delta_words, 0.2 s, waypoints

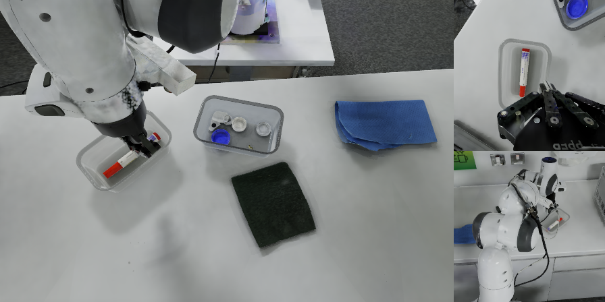R -158 458 237, -5 100 4, 76 7 -65, 0. Camera 552, 0 89 46, 100 0 0

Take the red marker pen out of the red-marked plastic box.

R right 1 away 1 tipaway 0
